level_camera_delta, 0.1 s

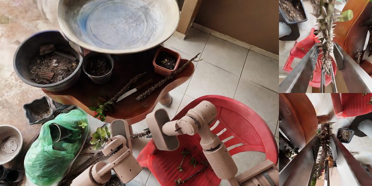R 75 880 188, -28 95 14, 38 24 -89, 22. L -17 871 164, 10 96 26, -18 -24 95, 32. Camera 934, 4 92 39, 100 -4 0

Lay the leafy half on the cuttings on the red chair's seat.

R500500500500500500478 L500500500500500500512
